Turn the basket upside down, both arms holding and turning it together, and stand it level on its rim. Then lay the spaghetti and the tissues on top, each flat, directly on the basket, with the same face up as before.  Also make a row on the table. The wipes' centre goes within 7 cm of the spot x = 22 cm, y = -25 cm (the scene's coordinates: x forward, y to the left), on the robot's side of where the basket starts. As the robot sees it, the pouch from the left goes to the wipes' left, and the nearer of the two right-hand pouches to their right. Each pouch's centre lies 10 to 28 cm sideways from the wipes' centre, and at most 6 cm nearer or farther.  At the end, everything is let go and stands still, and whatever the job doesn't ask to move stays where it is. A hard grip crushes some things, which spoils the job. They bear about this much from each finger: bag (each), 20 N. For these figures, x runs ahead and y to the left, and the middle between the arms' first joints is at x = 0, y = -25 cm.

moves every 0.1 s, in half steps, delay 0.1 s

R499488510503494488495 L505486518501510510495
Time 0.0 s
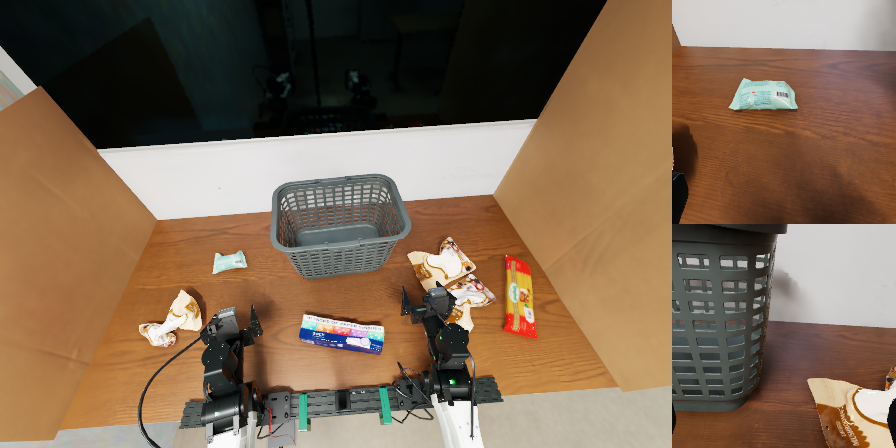C551 R556675333490506599599494510099 L421679318473524593596506526099

R497474520503488476495 L510472539501520520495
R494470528502482466493 L515466553500530530492
R488458529506474462495 L520464559500538536495
R486438533515470459492 L524452562503544540493
R482436535515466459495 L528446562505546542495
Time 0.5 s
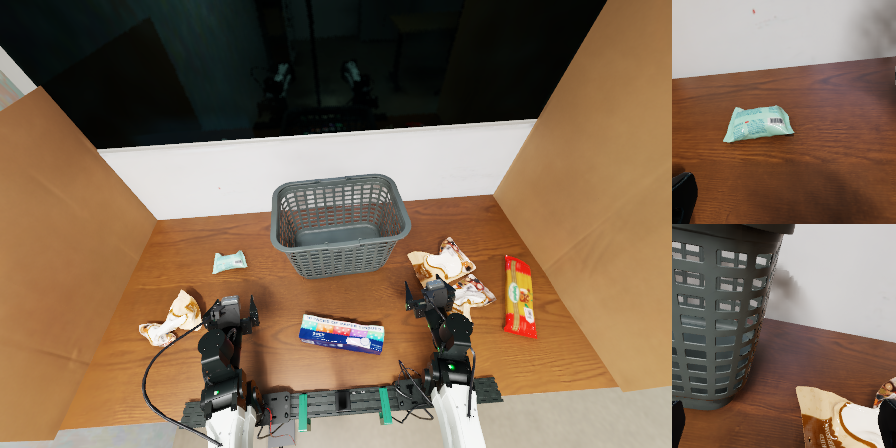C551 R558673338486507599597480515089 L421675327481520596597519515089

R482442537515466459493 L530434564509548543492
R484440537517466459495 L530430566511548543494
R488442539519466457493 L526434566513548543492
R489444541521466457495 L524436566517548543494
R491446544521466459493 L524440568517548543492
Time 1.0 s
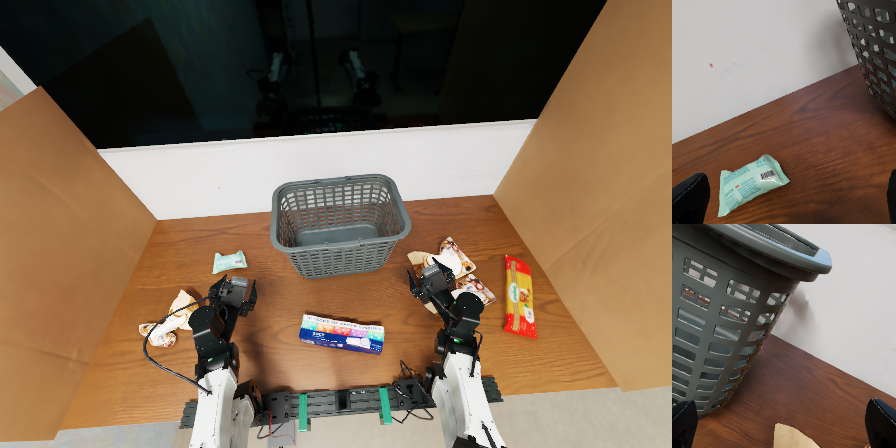C551 R558667346471507595585457529077 L424669340502517599591541491077

R493450546521466459495 L524440568519548543495
R495448548524466461493 L520440567521548543493
R497448548526466462495 L518444567523546542495
R499456548524466461493 L518446565525546542492
R499454548528466462495 L516450565525546542495
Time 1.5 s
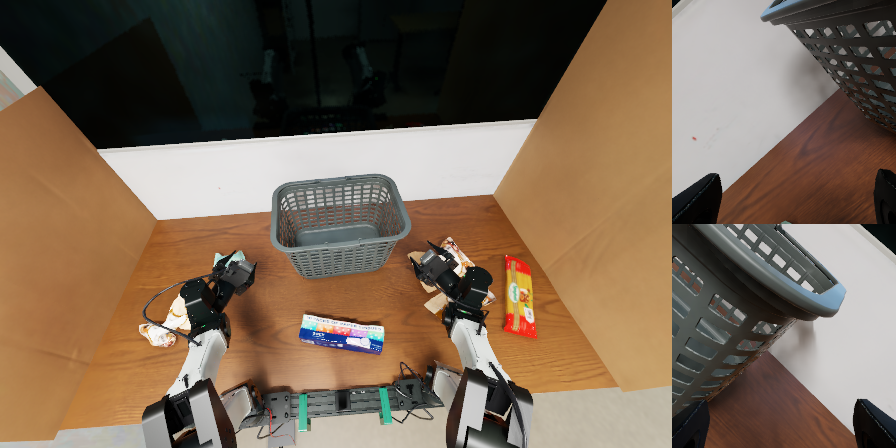C551 R559663357455508589567437540066 L427663354526513596574561472066

R501456550530466462493 L514452565528546540493
R501462550530466464495 L514454563530546540495
R503464552530468464500 L514458561530546538500
R503466552530468464500 L514460561530546538500
R503468552532468466500 L514464559532546538500
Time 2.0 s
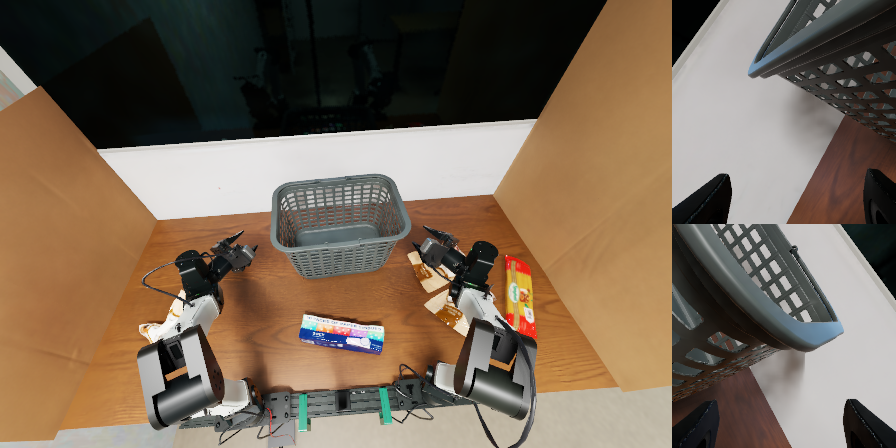C551 R560659368440508580544420541058 L428659369549509587549579464058

R503470550532468466500 L516470557532546536500
R503476548532470468500 L519472553534546536500
R503474546536470468500 L521474551534546534500
R499476544536470468500 L525474548538546532500
R497480540534470470500 L527476542538544530500
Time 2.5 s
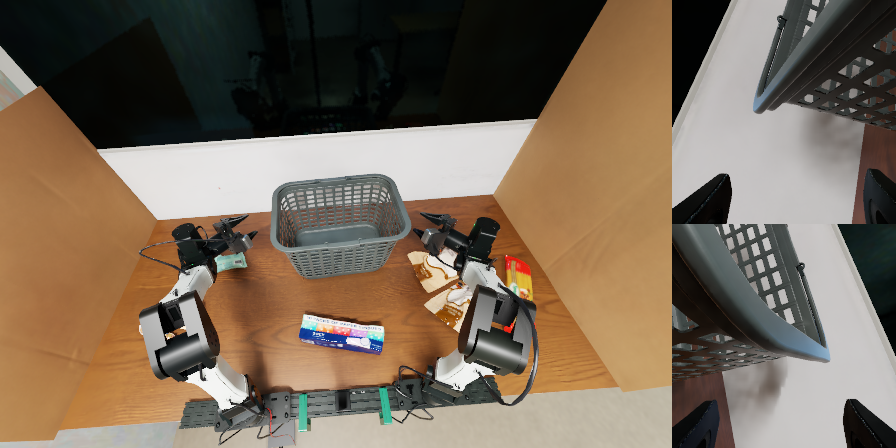C551 R561657380428508569522408534058 L428656382567509574523591467058

R496480526532476476500 L524482526531536522500
R495480520533478480500 L523482519531532520500
R493484516529480484500 L523482517529530518500
R493486518525480486500 L523484519529530516500
R493486514519482487500 L521486513525526514500
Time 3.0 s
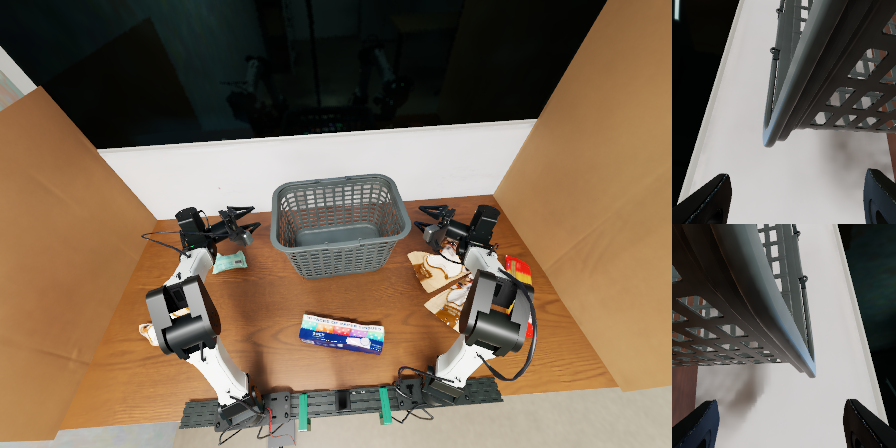C551 R561656385422508562506402521058 L431655388579509561506597478058

R491484509519482489500 L519488509523524509500
R490482505525482488500 L522488507523524509500
R488486503525482490500 L524488507524526507500
R488488503523480489500 L526490506523526509500
R488488503516484493500 L520490503520520507500
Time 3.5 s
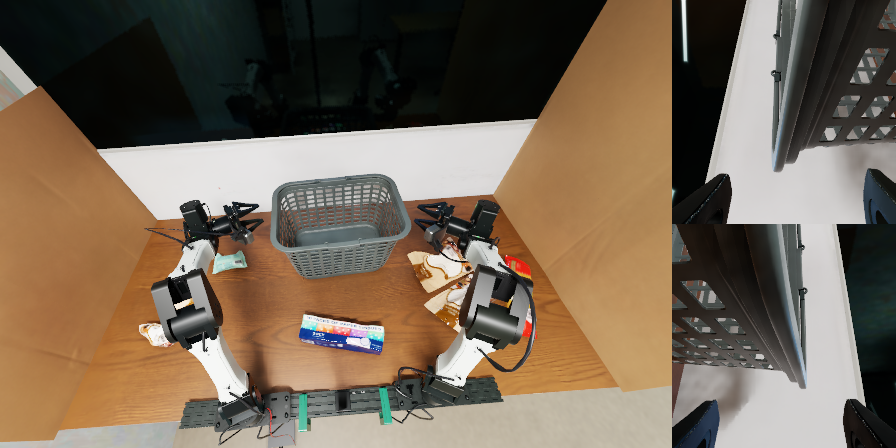C551 R561656386418508556498401512058 L434655390586507551499599488058

R490486503514488493500 L512488503520514505500
R490486503510490497500 L508488501514510503500
R492486505508492499500 L506490500508508501500
R492486505506492498500 L506492502504508500500
R492488505506494500500 L506492502504506500500
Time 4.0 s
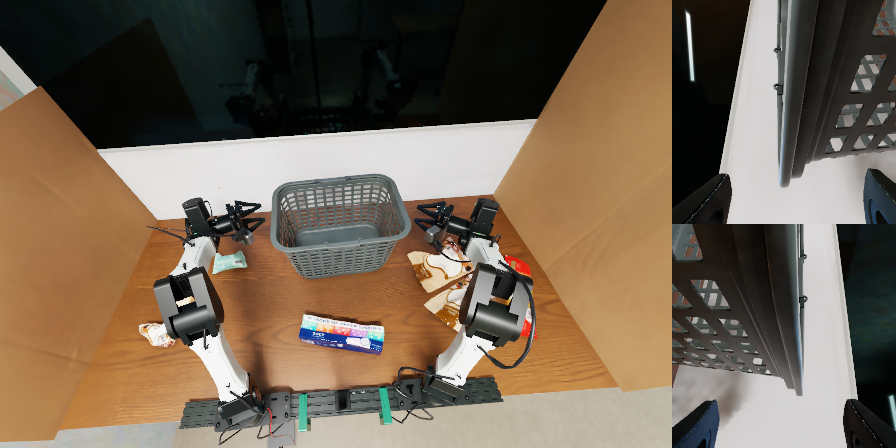C551 R561655386416508553495400507058 L436654390588507547495600494058

R494490502504494500500 L506494502506506500500
R496496500 L504496500
hold
hold
hold
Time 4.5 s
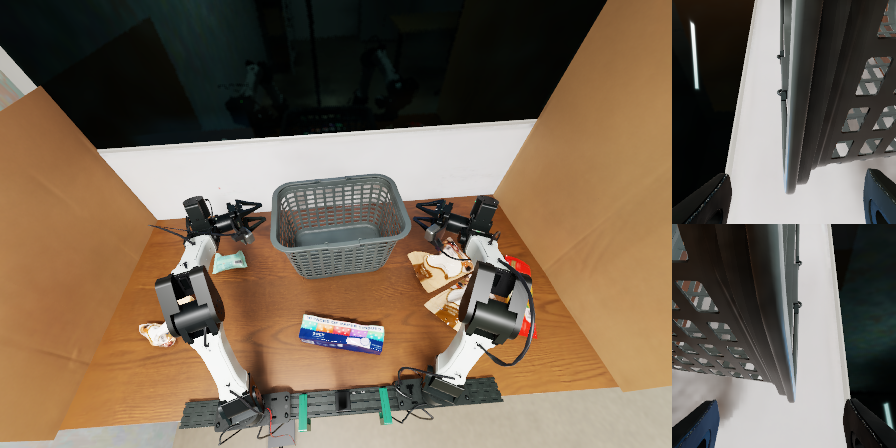C551 R560654387414507551495400505058 L436654390589506545495600497058

hold
hold
hold
R482502501500496500487 L518502501498504500486
R466502500500490500487 L536502502498508500486
R458502499500488500493 L546504503498510500493
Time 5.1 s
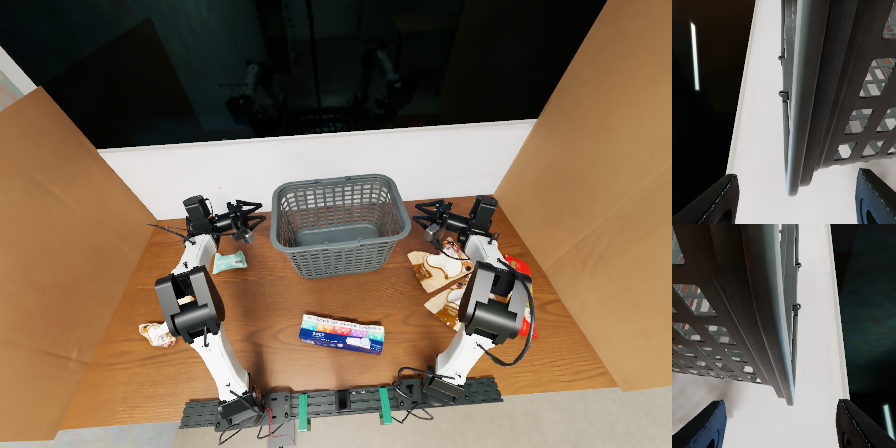C551 R558654387413507550495400505049 L438653390590506544495600497048

R460502497502488500500 L546504503500510500500
R464500498504488500500 L538504502500510500500
R466500498504488500500 L534502502500510500500
R478500499502492500500 L522502501500506500500
R490498499 L512502501
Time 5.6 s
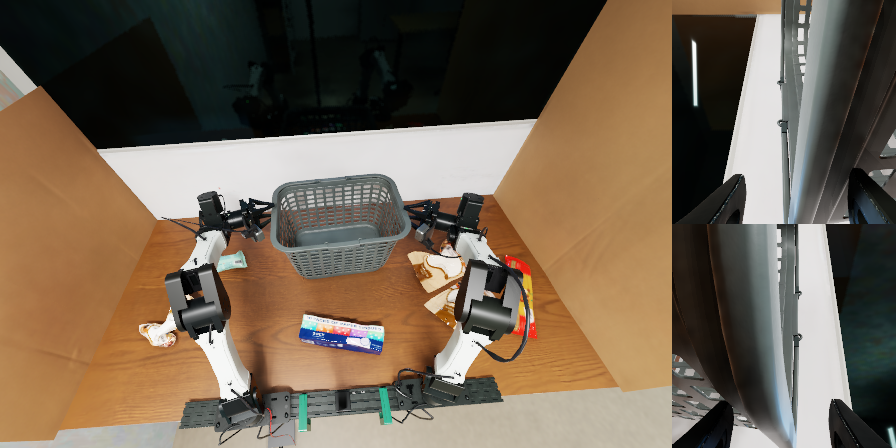C551 R550654387409506542495400505045 L447653391593506537495600496045

R500498500502500500460 L502502500502500500460
R500498500502500500460 L500502500502500500460
R498494496502498500479 L502498494500502500477
R498496496500498500480 L504494492500502500479
R498496496500498500480 L504494494502502500479
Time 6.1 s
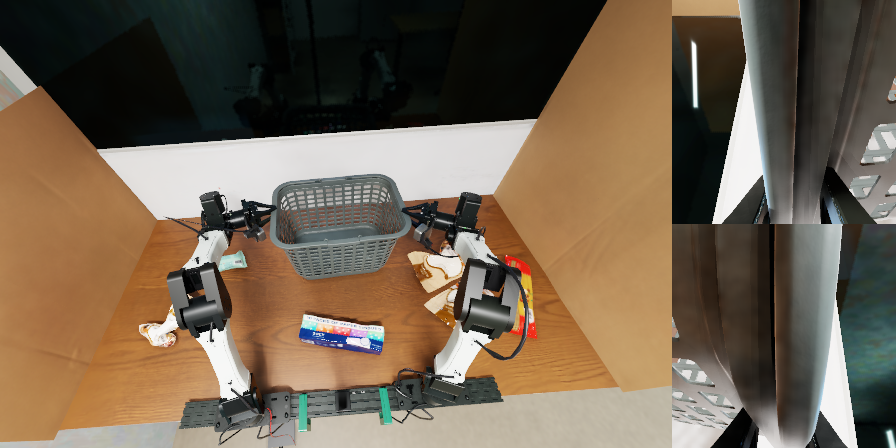C551 R549655387409506541495400504021 L447655392593506537495600496022

R498494496502498500480 L502492494502502500479
R500470496 L504468494
R500446496 L504444494
R493418516492494505490 L496420496492498499490
R488394535485490509490 L490402493482494497490
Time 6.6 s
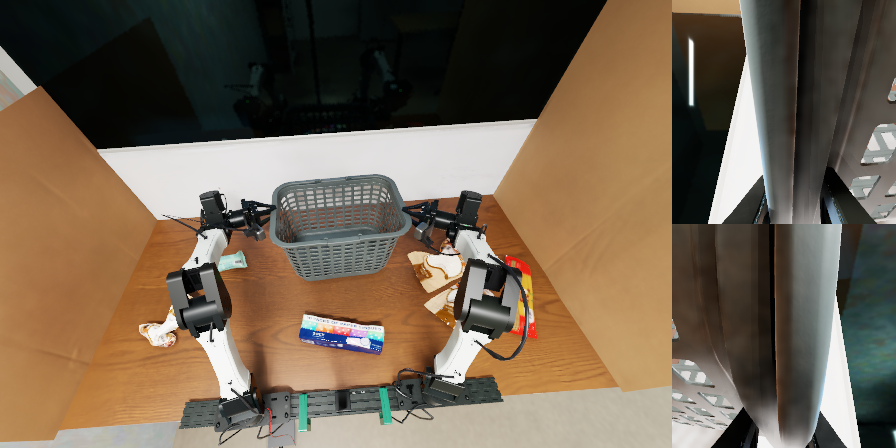C551 R549653387409507541496400509021 L447653392593507537496600491022

R488410531496490506490 L490414495494496500490
R489438513504492502490 L495440492
R494458498508494501490 L499462488508502499490
R496466496508494501490 L501470488508504499490
R496468494508494501490 L501472486506504498490
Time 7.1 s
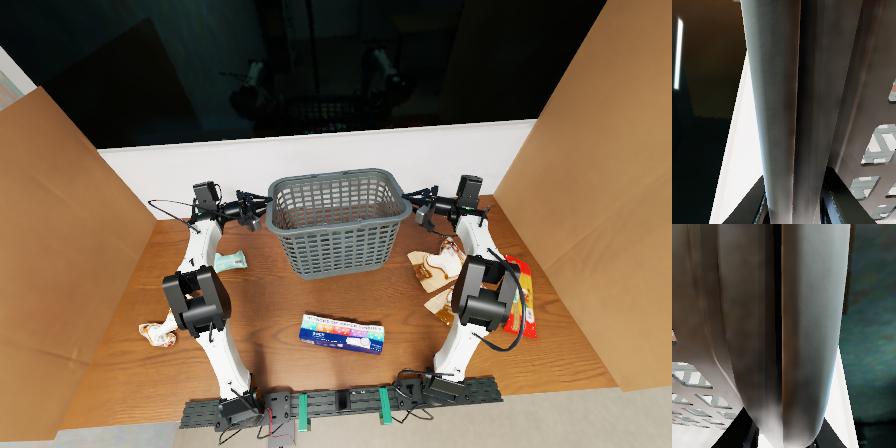C551 R548645393408507538499401516021 L446645393591509539497598482022

R496472494506494500490 L501474486506504500490
R497470492508494501490 L501472486506504500490
R497472492510496501490 L501472488510504501490
R497476492510496501490 L503476490510504501490
R499482492506496500490 L502484492506504498490
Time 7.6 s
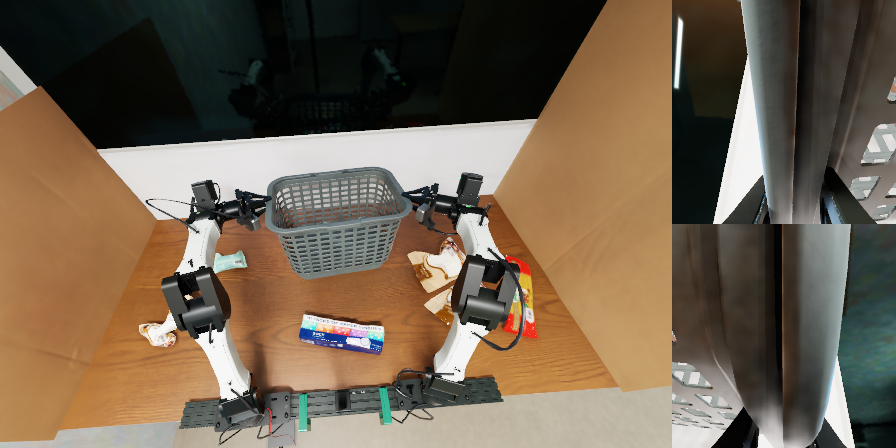C551 R548643393408507538499401516021 L446643392591510540497598483022

R499490490 L502494494
R499492492 L502496494
R499496492 L502498494
R499496492 L502500494
R499498492 L502500496
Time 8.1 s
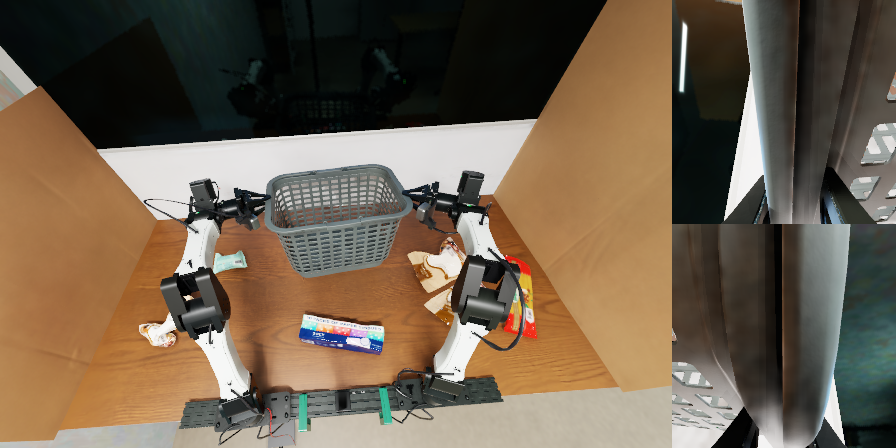C551 R548641393407506537499401514021 L445642392592508539497599485022

R498498494 L504500498
R498498494
R498498494
R498498494
R498500496
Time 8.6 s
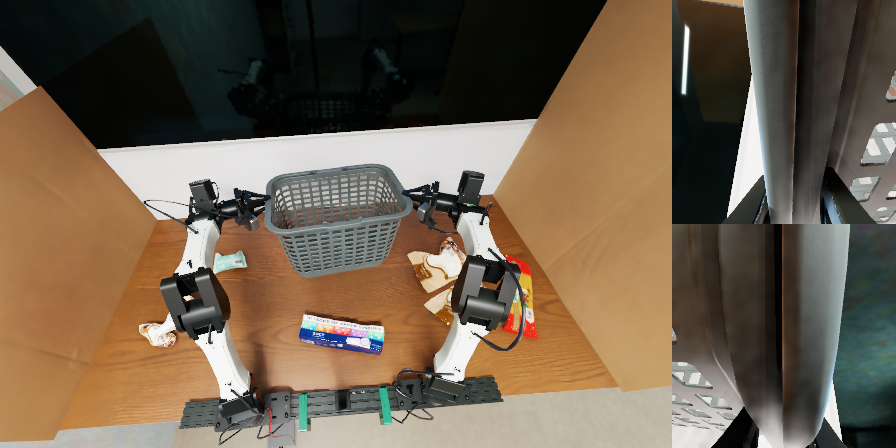C551 R548641393407506537499401513021 L445642391592508538498599486022

R498502496
R498504498 L502506502
R498504498 L502506502
R498504500 L502504502
L502504502
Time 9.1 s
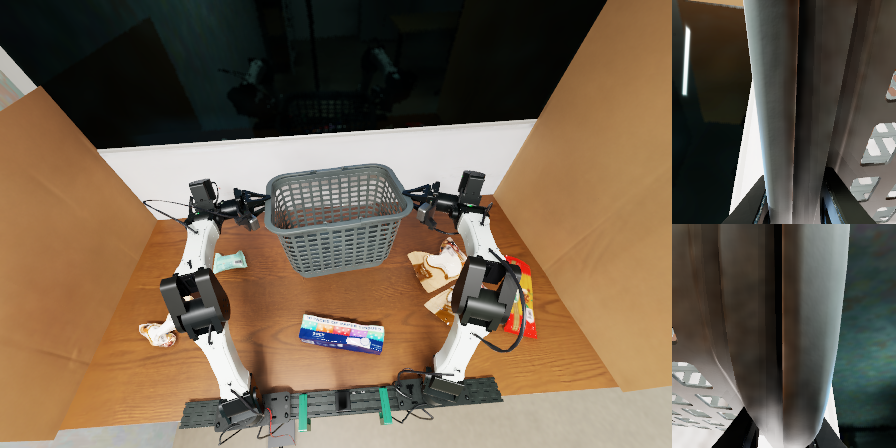C551 R548641392407506537499401513021 L446642391592508538498599486022

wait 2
R496480508486498505490 L498490500482496497490
R491456515471496510490 L494474498466494494490
R487442519461496512490 L490466499456494491490
R485440521461496512490 L488476505457494489490
R481470519455498511490 L483520515449494485490
R479500521447502513490 L482558525439494482490
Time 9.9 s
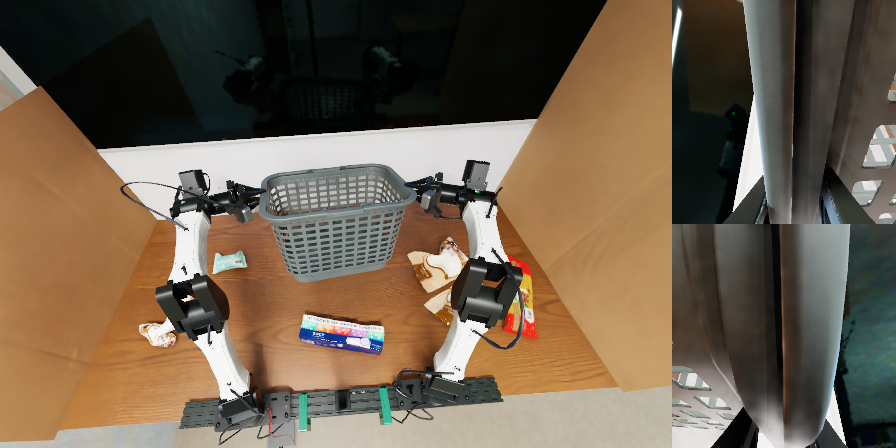C551 R547631391407508535503405530021 L445630386592510539502595470021

R475528518437502514490 L478582529431494478490
R469538514433500516490 L474590526429492478490
R465548510431496518490 L472596524425492475490
R464556506429494522490 L470598524423492475490
R464562506428490526490 L470602524424492473490
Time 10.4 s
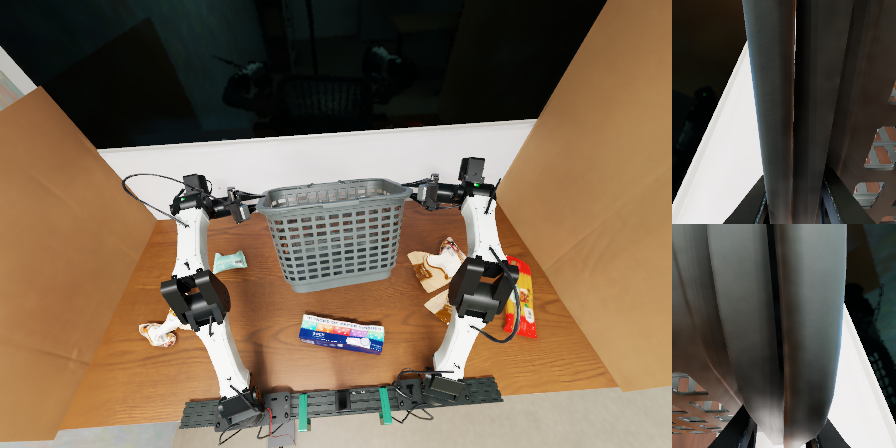C551 R546635392408516537507417556023 L443638387592512537510584446021

R464562504428488530490 L473604522424490473490
R468558504426488533490 L475602518422492473490
R468552502425488539490 L477600513418492471490
R470544504425490543490 L479598515420492469490
R472534506427492548490 L483592513420492467490
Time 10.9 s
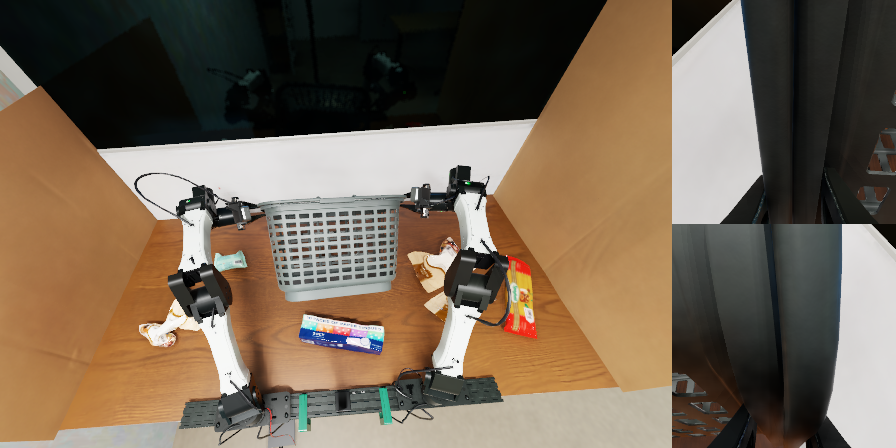C551 R544649392409526531510440580023 L441651388592517535517562424023

R476524506423494551490 L487584509416492465490
R477522509419498553490 L490578507414490463490
R479522513421500553490 L491574509414490461490
R481524515419504553490 L496572506410490458490
R483526515413506553490 L500576504407490456490
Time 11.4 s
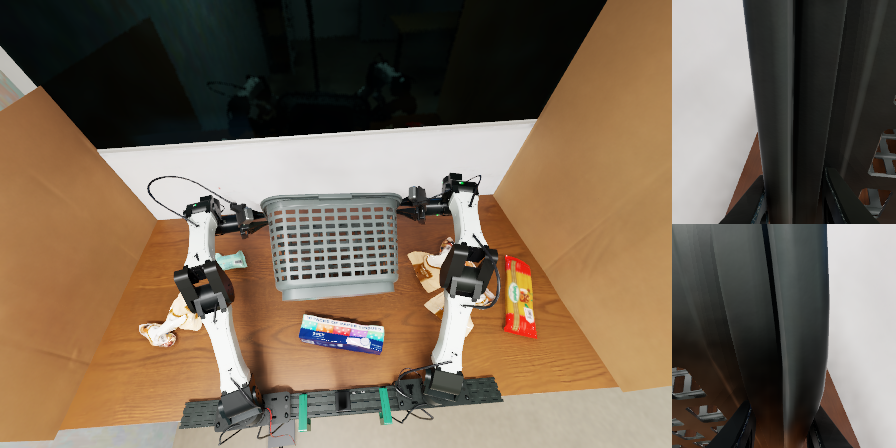C551 R543657394407526524515467593024 L441662388593519532523537410023

R485530517411508551490 L502574504405490456490
R489534517411508549490 L504568502405488456490
R491538519409508546490 L508564501405488456490
R495542520411510543490 L510560499403488454490
R497544520411512543490 L512558499403488456490
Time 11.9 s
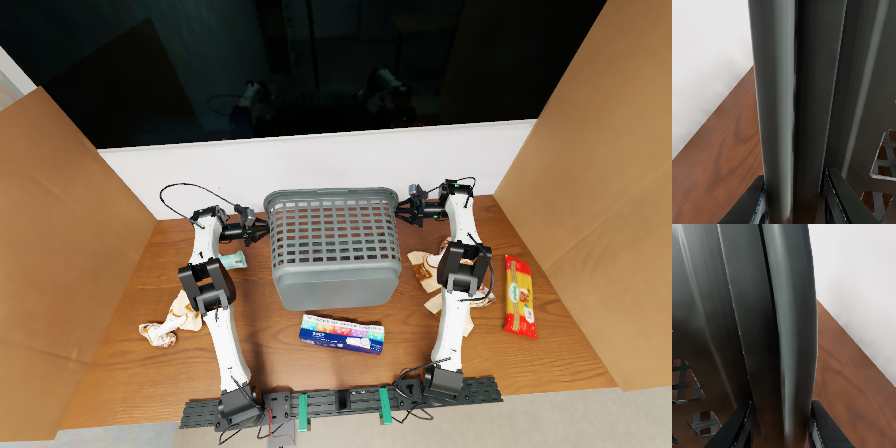C551 R543663395405522521522503598025 L441672388594520529529502404024

R499548520409512538490 L514558499405488454490
R501560518405512538490 L516562499403488454490
R501572516404512536490 L514560499401488456490
R499574516406512534490 L514556499402486458490
R501580514404510534490 L512554497404486458490
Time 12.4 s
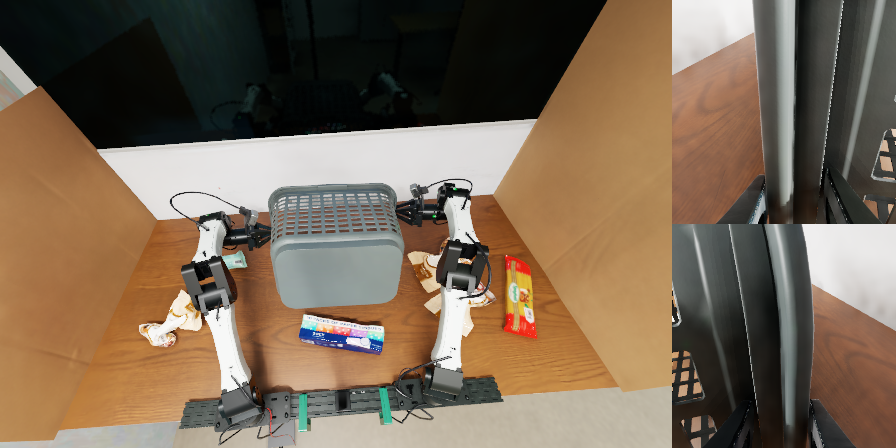C551 R544667399404518522527536589026 L443678387594519527532467411025

R501584510400510534490 L512548493402486458490
R499584510404510532490 L510536495404486462490
R497578512410510530490 L510534495410486464490
R497576510412508531490 L510530495412486464490
R498588506408508528490 L511528491412486466490
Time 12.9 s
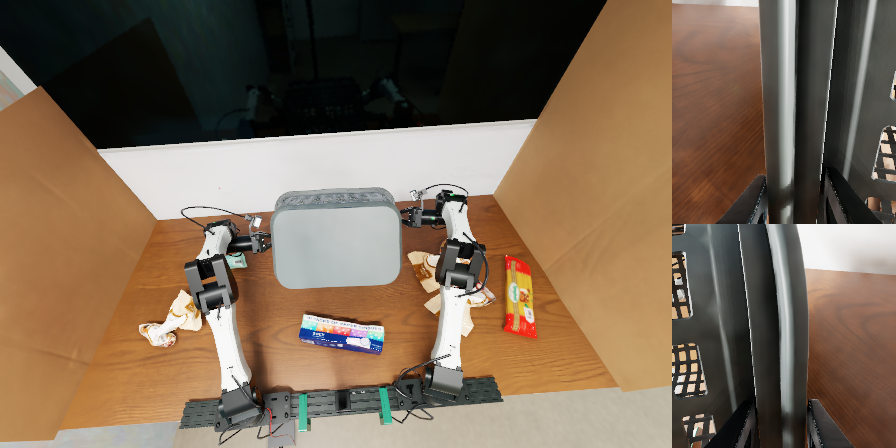C551 R546675400404516522526569567025 L445687386595518526531432434025

R496600508410508526490 L509524491414484469490
R493598510416506523490 L509518489418482469490
R492596505417506521490 L507510484418482471490
R488602505417506521490 L505506480416482471490
R482610505419506517490 L501520478420478473490
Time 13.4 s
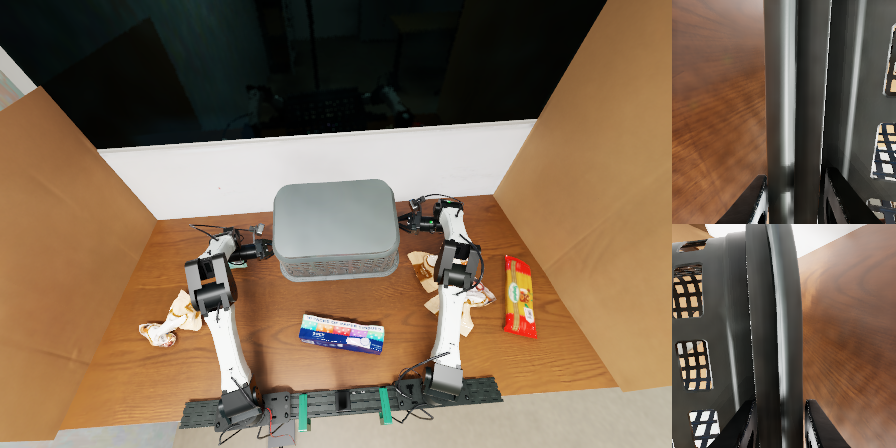C551 R547686402403514521520592534023 L446696384594517528526409467025

R476610504425504513490 L498530476425478475490
R474604496431502512490 L498524476431480478490
R468602494443498506490 L491526479445482483490
R464598494460494501490 L485526485461484490490
R460592495470492496490 L483524489472486494490
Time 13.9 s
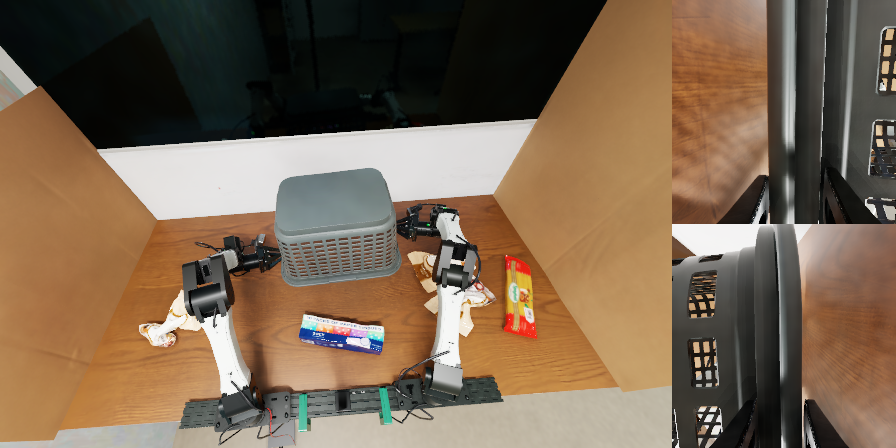C551 R547696404403513521515599505022 L446703380593516534518402496024

R462580498480492493490 L482520493480488497490
R464568498487492491490 L484516495484490497490
R466562498488494493490 L486512497488490499490
R466566496491492491490 L488512497490490501490
R468568492489492491490 L488514497488490501490
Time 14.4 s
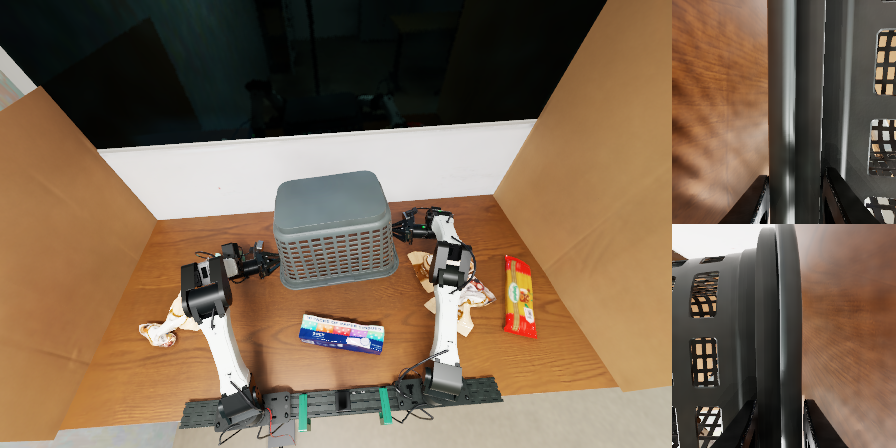C551 R545701405403514519515599499022 L444707378591516537516401503024

R470570492489492489490 L488516499488492501490
R470568494491492489490 L488514501490492503490
R470566494493492490490 L488510503492492503490
R472562494493494490490 L490508503492494503490
R474560494493494490490 L490506505492494503490
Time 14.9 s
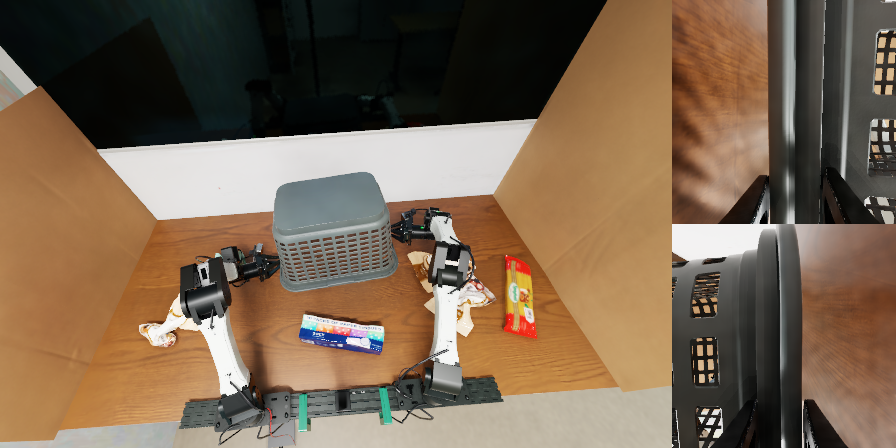C551 R544702405403515519515599497021 L444709376591516539515401505024

R475560490493494492490 L492504507494494504490
R477556491493494490490 L492502507494496504490
R477554491495494490490 L492504505494496504490
R479552491495494490490 L494502508498496504490
R483542491499494490490 L497498512
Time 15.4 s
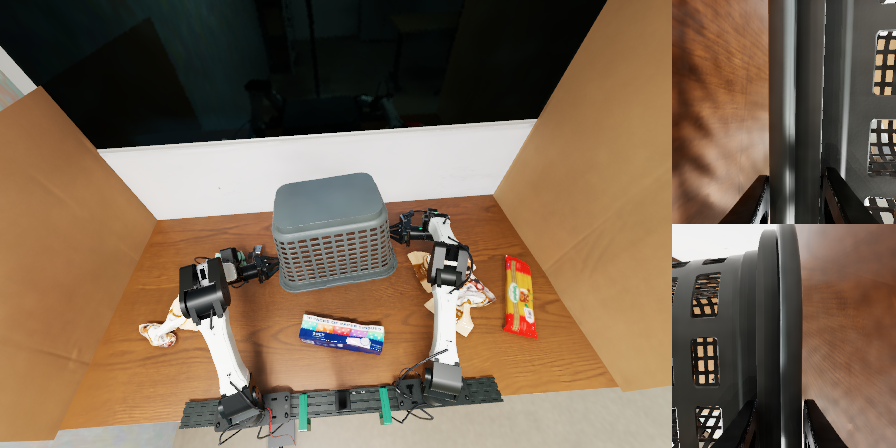C551 R543705405403515518514599494021 L443710376590517540515402509024

R486532493503494490490 L499496508
R486526495505494488490 L502496506
R486522497507494488490 L504494504
R488516499509494489490 L506492504
R488514499509494489490 L506492504
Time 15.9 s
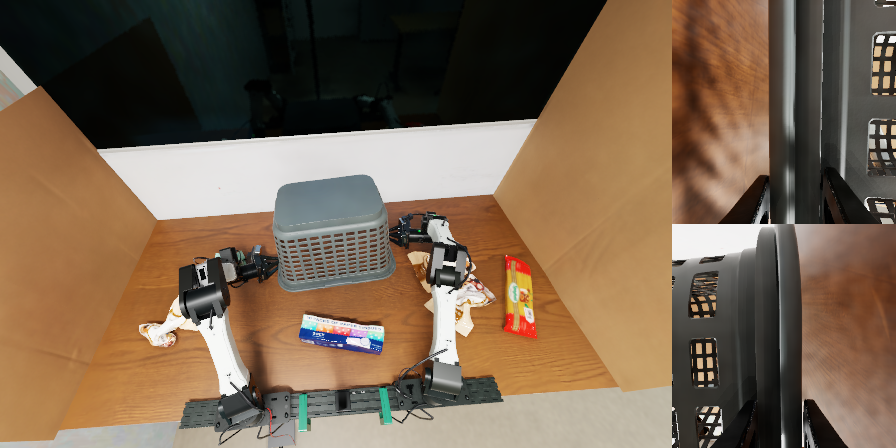C551 R542708404403515517514599491021 L442710377589519541516402511023

R488514499511494489490 L506492504
R488514501511494489490 L504492502
R488514501511494489490 L506492502
R488514501511494489490 L506492502
R488512499511496489490 L506492502
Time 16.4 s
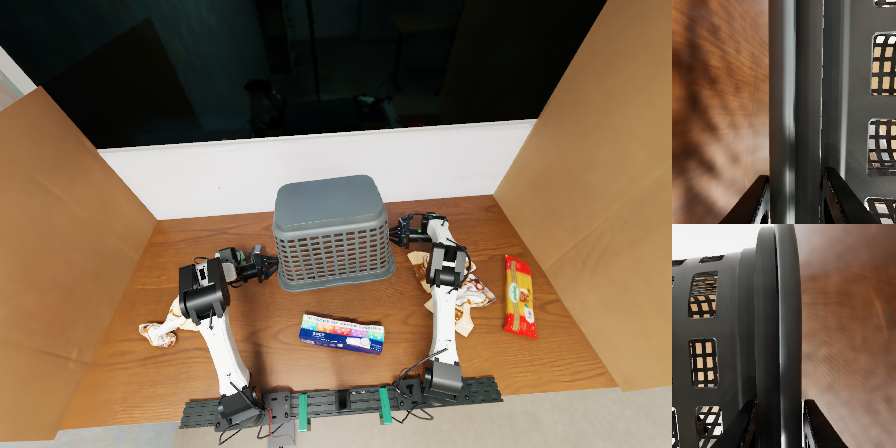C551 R542708404403515517513599490022 L442710377589519541516402511023

R488512499511496489490 L506492502
R488512497507496488490 L506492502
R490502497507496486490 L508490501
R490500497507496486490 L508490501
R490502497507496486490 L508490501
R490500497507496486490 L508490501
R490500497507496486490 L508490501
R490500497507496486490 L508490501
R490500497507496486490 L508490501
R490500497507496486490 L508490501
R490500497507496486490 L508490501
R490500497507496486490 L508490501
R490512497505496478490 L508498501500504506490
R490522497504494470490 L508508501495504514490
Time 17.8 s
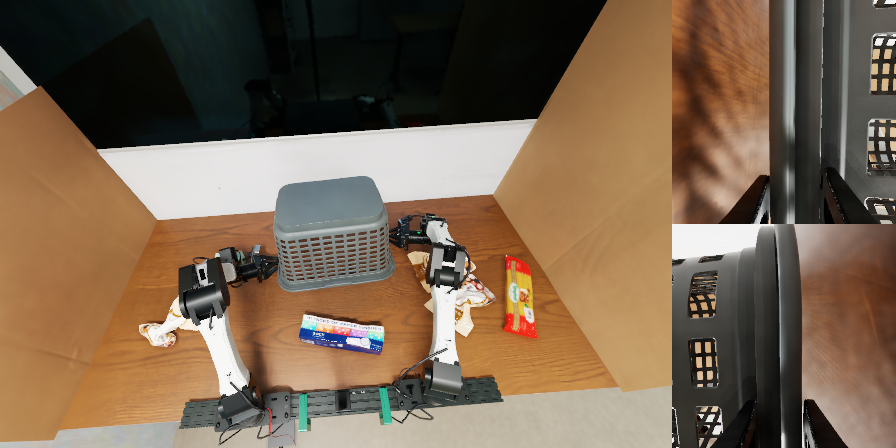C551 R542710404402514517512599491022 L442711377589520542517402511023

R492524499504494462514 L508512504497504522514
R494522506511494455507 L509514511502506530505
R496518506511494451518 L509516513504506538517
R506498502500500464510 L507510510504508534509
R508490501495502478507 L512504507506508524507
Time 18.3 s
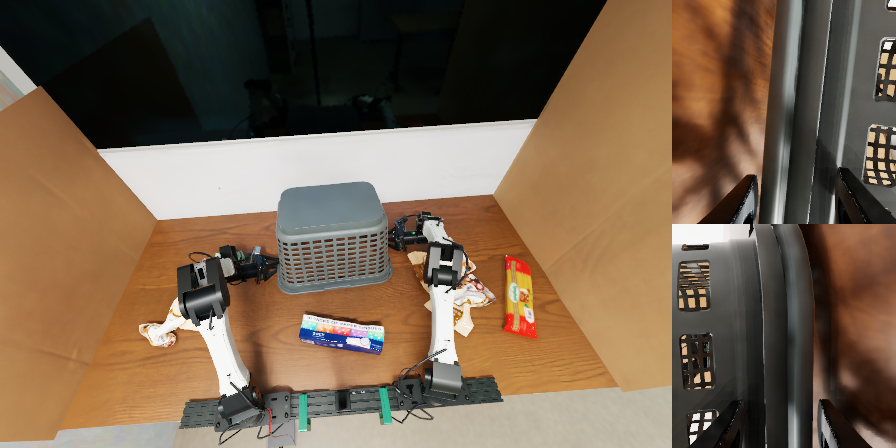C551 R540717403407534514533594493037 L440714376584536539529407523038

R510488499495504488500 L516496505511510513500
R522486501494506494500 L508490497512510503500
R532486500492508496500 L501486488512512499500
R548486505494510498500 L487482481512510497500
R562486508494512498500 L473480480516510497500
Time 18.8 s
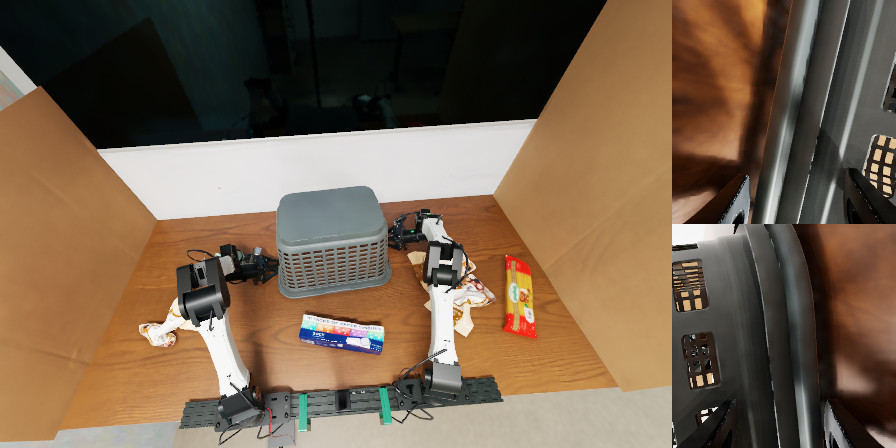C551 R540717403409541512540591494041 L440717374581545536538411526041

R577472517500516500500 L457464481520506497500
R591458524504520502500 L445450481524504498500
R608446537516522497506 L442438472536506504509
R625442548525526492506 L450440463545512513509
R616460539521524491500 L464468464539514514505
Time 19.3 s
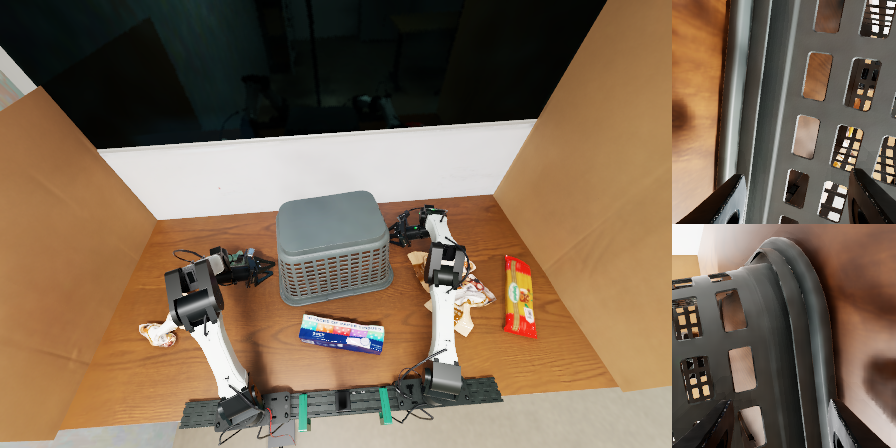C551 R545713405411543515543590498046 L435707368584541536537409519047

R618464541523524485505 L483490449537518518508
R623458550531524480505 L494502435535522520508
R614462541525522482500 L496510440527518518500
R626464538523524479506 L502510442529522520508
R636462543530526476506 L508516434529526522508
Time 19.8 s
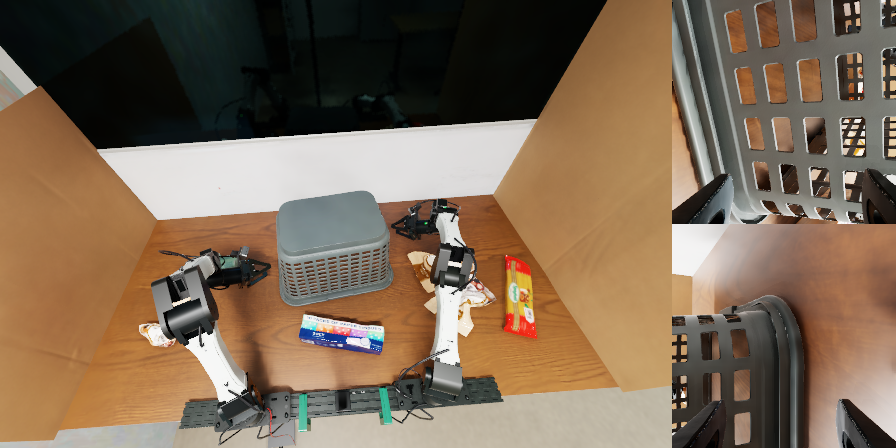C551 R555709413415545528550586512053 L435698360584540536546411493059

R626474536523526479500 L508522440523522519500
R635480524517528479507 L512522443525524520508
R641474519517528477507 L520522439523526519508
R639470517519528477500 L520524439519524517500
R650464505517530477508 L524524441519526517507
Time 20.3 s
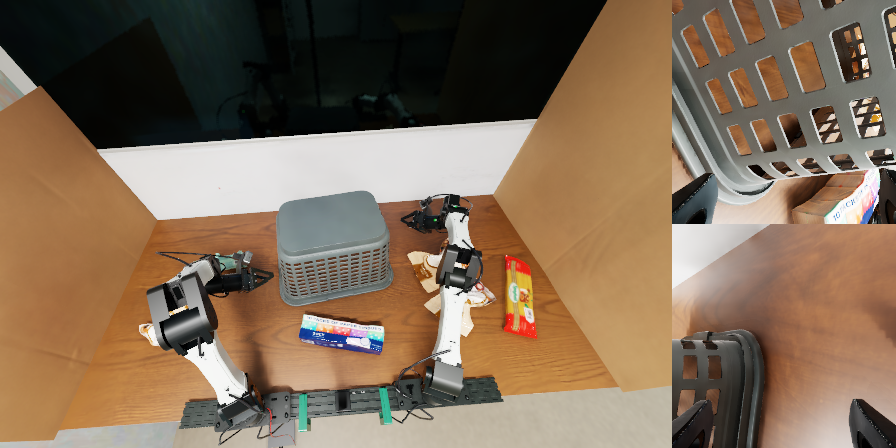C551 R568708420423549541561576524064 L439695351585542532551419472071

R655462492511532477508 L526524441517526515507
R659462482509534477500 L528526440517528515500
R635468482505530480500 L517528453513522513500
R630472468501530482509 L519528455513522513508
R633476458499530482509 L523526451513524513508
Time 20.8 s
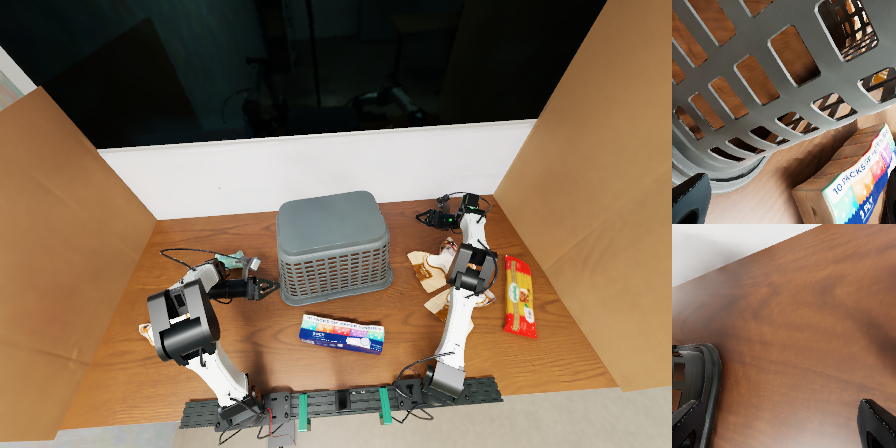C551 R584704420434553553572565525073 L445694343586545526552428453079

R642474447497532482500 L529524446513526515500
R631472456499530484500 L517526455509520513500
R630472448499532484507 L517528457509520513507
R624474438497532484507 L521528453509522513507
R627474426495532484500 L527528448511526513500
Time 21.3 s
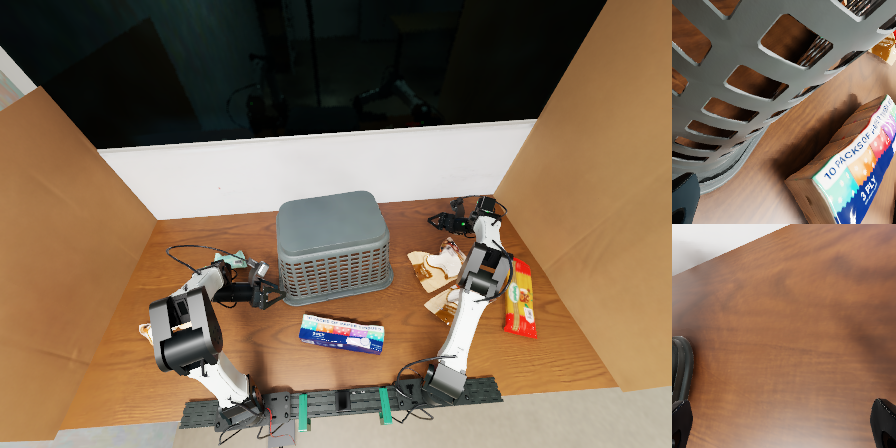C551 R596703414443558558579557520085 L451692337586548520549438439089

R616474441497530486500 L517528459509520511500
R616474435497530484507 L514530463509522513507
R613478425497532484507 L519530459509524513507
R616478413495534484500 L527528454511528515500
R609478427497532488500 L516528463507520512500
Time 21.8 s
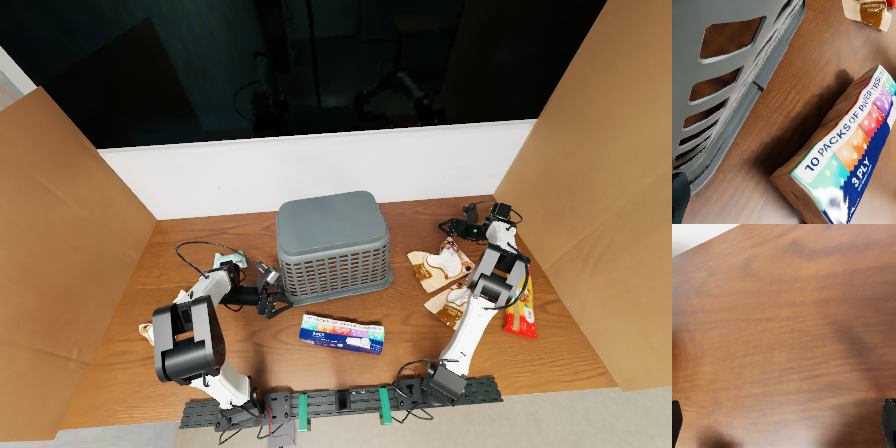C551 R606702404454563562586550513093 L458692331585551513543447427097

R609478425497532486506 L514530465507522512500
R603484416497532486506 L516532463507524512500
R608484403495534486500 L523532459509528515500
R599482418497530488500 L514532467505520512500
R599482416497532486500 L512532469507520512500
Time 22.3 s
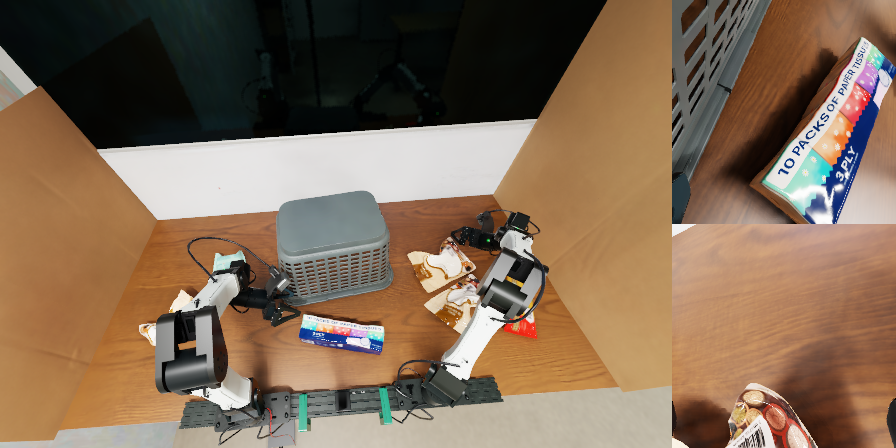C551 R616700393465567566590543505098 L464691326584555506534457416097

R596486410497532486500 L514534467507522514500
R601488396497536486500 L520534463509526515500
R594484414497532488500 L510532473505520512500
R592486412497532488500 L508534472505520514500
R590490405497534486500 L510536471507524514500
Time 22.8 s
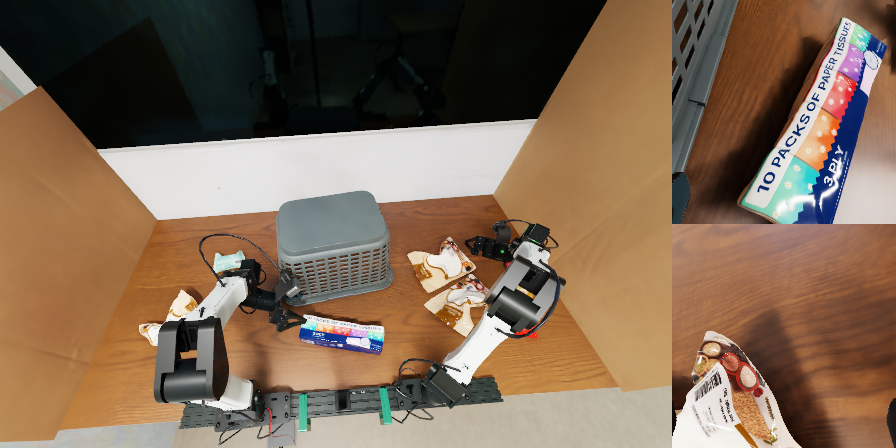C551 R626699382477569569594534498098 L470691322581558500524467409097

R593494392497536484500 L516534467511528517500
R586492407497534488500 L506536474507520514500
R584494405497534488500 L503536476507520514500
R584498401497536486500 L506538474509522515500
R587500385497540484500 L510540471511526517500
